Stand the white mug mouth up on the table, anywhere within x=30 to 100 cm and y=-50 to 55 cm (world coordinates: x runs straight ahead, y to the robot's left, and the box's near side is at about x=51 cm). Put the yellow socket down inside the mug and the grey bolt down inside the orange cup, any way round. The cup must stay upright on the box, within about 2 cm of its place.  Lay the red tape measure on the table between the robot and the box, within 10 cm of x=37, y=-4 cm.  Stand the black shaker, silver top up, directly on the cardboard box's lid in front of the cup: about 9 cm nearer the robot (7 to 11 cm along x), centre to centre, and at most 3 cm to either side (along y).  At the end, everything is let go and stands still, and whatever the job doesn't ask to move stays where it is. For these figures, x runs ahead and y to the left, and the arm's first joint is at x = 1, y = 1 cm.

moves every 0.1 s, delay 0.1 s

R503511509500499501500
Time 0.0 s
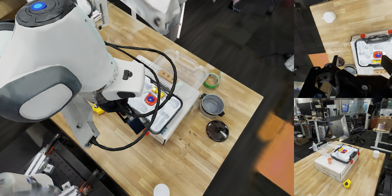C563 R488629295523597496440518578089e371555233

R506523519500498502500
R509533528500497503500
R508528525501498503500
R509530528501498503494
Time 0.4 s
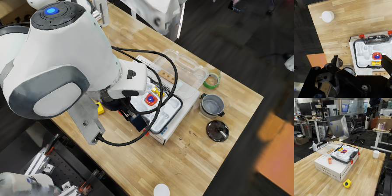C563 R489635298522598495438517576089e374554235

R510529530502498503494
R512532534502498503495
R510524527502499503500
R511525528502499503500
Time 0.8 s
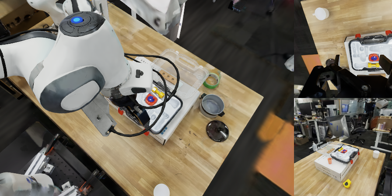C563 R490644305519598496435515574083e381552241

R513525531502499503500
R514529535502498503500
R513522529501498503500
R514524530501498503494
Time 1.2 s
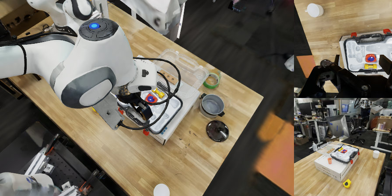C563 R492653312516599497433513573083e388551247

R515526532502498503494
R516530536502497504495
R513523529501497503500
R514525530501497503500
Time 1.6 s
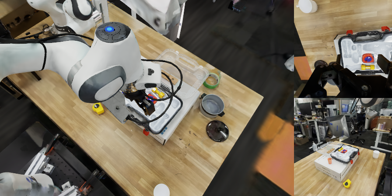C563 R494661319513599497432511572077e396552254

R515527532501497503500
R516530536502496503500
R514524530502497503500
R515526531502497503495
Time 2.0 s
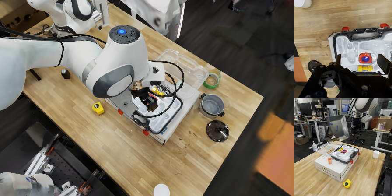C563 R496670326510599498430509571077e403554262

R515527533502497503494
R516531536502496503495
R514524530501497503500
R514527531501497503500
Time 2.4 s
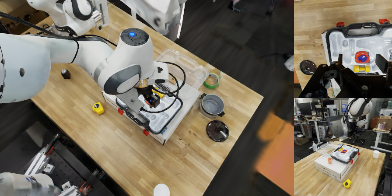C563 R498678333507600498428506569072e410557270

R515528533502497503500
R516530535502496503500
R514525531502497502500
R514523528502497502494
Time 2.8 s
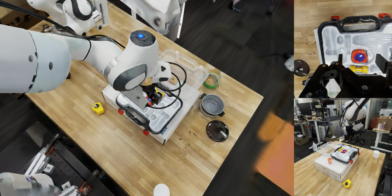C563 R500687340504600498426504567072e416561277

R513519526502498502494
R512516524502498502500
R511513522502498502500
R510511519502498501500
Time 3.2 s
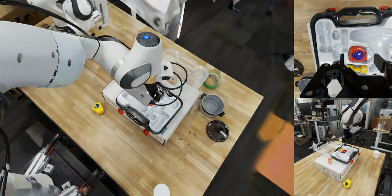C563 R502693345502600498425503566065e421566282

R509509516
R508507515
R507506514502499501500
R507506514
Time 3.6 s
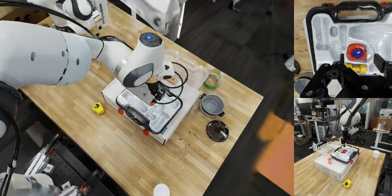C563 R504696348501600498424502565065e424569285

R507507514502499502500
R506505512
R505502510
R505500508
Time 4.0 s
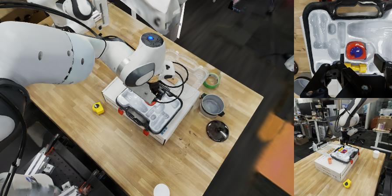C563 R504699350501600498424501565065e425570287

R504498507
R503498506
R502498506
R502499504
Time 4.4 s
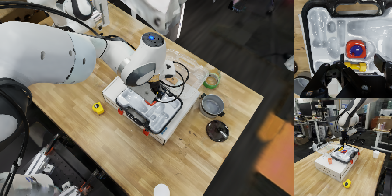C563 R505699351500600499424501565065e426571287

R501499502
hold
hold
hold
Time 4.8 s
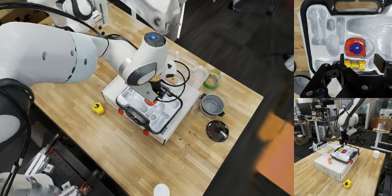C563 R506698352500600500423500564065e426571287

hold
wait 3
R500512500
R499522500
R500523500
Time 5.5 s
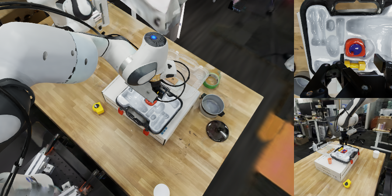C563 R505699352499600499423499564066e427572288

R501526501
R504524503
R505521504502500497500
R505519504502499497500
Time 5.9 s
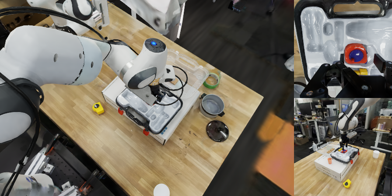C563 R504706351497600498423499564066e429574290

R505514504502499497500
R504512503502500498500
R505510503502500498500
R505510503502500498500
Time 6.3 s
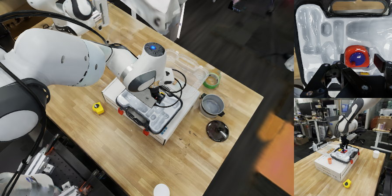C563 R504711351498600498423499564066e430576291

R505510503502500497500
R505510504502500497500
R504508504502500497500
R504505504502500498500
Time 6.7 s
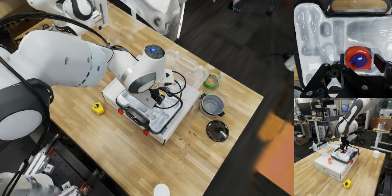C563 R504713351498600498423499564066e431577292

R504503503
R504502503
R504502503
R504502503
R503502503
